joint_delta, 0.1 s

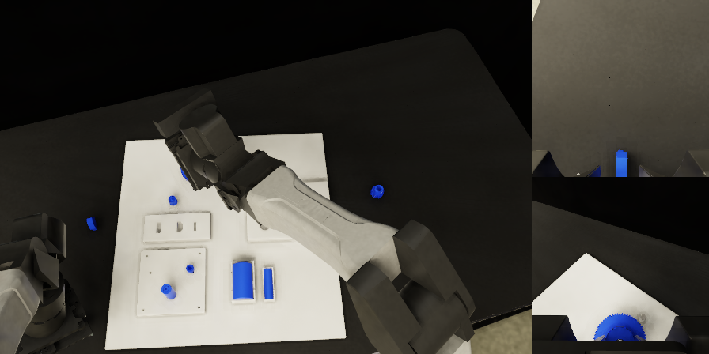R joints 25 130 101 -9 2 2, 541 3 58, 72 31 -62, 38 -92 -1, 30. L joints -3 110 80 -68 -21 -114, 335 251 38, -11 36 -93, 95 31 1, 42. Camera 146 -5 777, 42 -12 -90, -29 -96 0

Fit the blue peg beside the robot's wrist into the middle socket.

R500505484527502498487 L500520498513497494501
